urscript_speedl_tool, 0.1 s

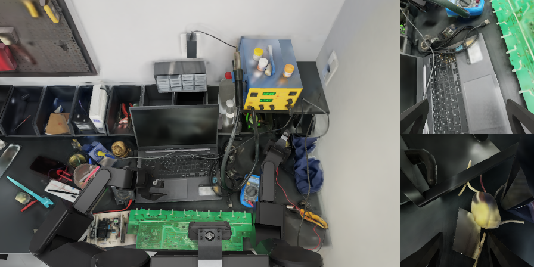R 350 1150 570, 36 71 60, 85 1 -52, 47. L -131 1007 357, 73 67 15, -16 38 -91, 84. Camera 1180, 0 87 49, 100 0 0

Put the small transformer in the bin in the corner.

speedl(in_tool([-0.013, 0.001, 0.015, 0.00, 0.00, 0.00]), a=5) # right
rq_move(136) # right
speedl(in_tool([0.000, 0.000, 0.000, 0.00, 0.00, 0.00]), a=5) # left
rq_move(37) # left
